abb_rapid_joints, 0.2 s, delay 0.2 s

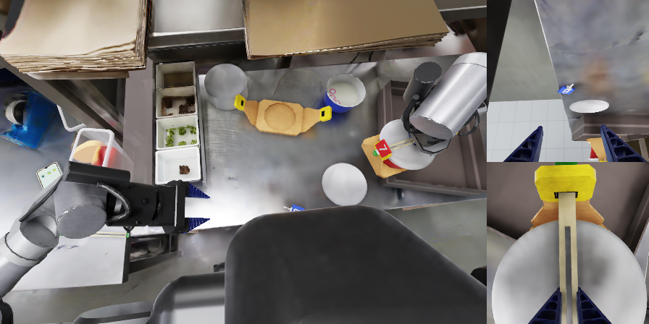R joints -112 -98 102 -118 -84 89 31, 329 -443 244, 10 -48 -87, -98 -21 1, 15. L joints -7 81 -3 -138 110 63 -41, 216 122 204, -3 -64 -77, 100 -5 0, 53. Camera 136 33 819, 30 -3 -95, -11 -99 0
T_ROB_R: MoveAbsJ [-112.0,-98.0,101.6,-117.6,-84.3,89.1,31.1], vmax, fine, tool0;
T_ROB_R: g_MoveTo 14.6;
T_ROB_L: MoveAbsJ [-7.1,80.8,-3.2,-138.5,109.8,63.1,-41.3], vmax, fine, tool0;
T_ROB_L: g_MoveTo 53.1;

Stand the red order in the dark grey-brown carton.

T_ROB_R: MoveAbsJ [-107.8,-99.4,104.4,-95.1,-83.2,79.3,8.1], vmax, fine, tool0;
T_ROB_R: g_MoveTo 0.0;
T_ROB_L: g_MoveTo 54.3;
